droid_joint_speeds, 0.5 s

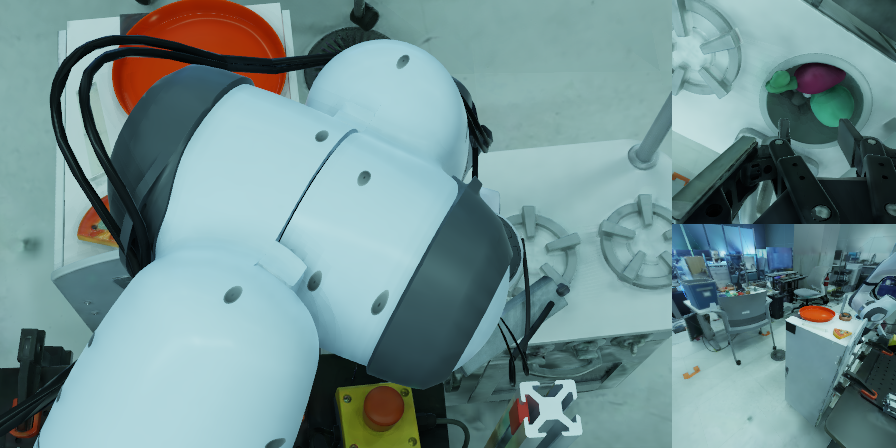R joints -32 57 4 -108 89 175 -153, 469 -309 -237, 28 0 -96, -55 82 -17, 43. Camera 64 -173 822, 42 -1 -91, -2 -100 0

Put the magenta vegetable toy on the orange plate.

[-0.04, 0.00, 0.03, 0.00, -0.01, 0.01, 0.00, 0.51]
